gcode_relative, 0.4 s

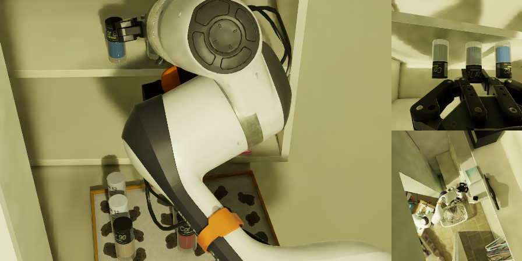R 793 -425 1064, 81 -40 -43, 44 90 -1, 27. Camera 169 65 1504, 57 -52 -63, -68 -74 -1

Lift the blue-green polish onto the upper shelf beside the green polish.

G91 G1 X-0.1 Y0.1 Z-7.1 A0.0 B0.0 C0.0 S0.5
